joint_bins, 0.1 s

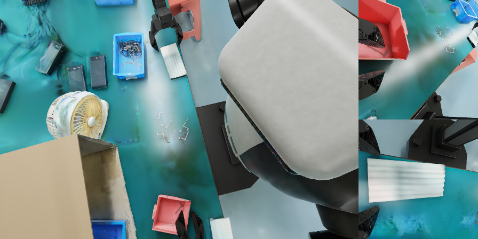R joints 22 -52 -13 -60 11 -50 77, 164 -481 5, -4 50 -86, 100 8 0, 92. L joints 10 49 -11 -78 -13 -52 -60, 252 232 35, -2 -75 -66, -85 36 -39, 43. Camera 237 34 872, -5 -20 -98, -97 23 0

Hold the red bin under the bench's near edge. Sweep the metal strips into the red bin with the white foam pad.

126 128 129 130 129 127 127 255 128 128 128 128 128 128 128 116
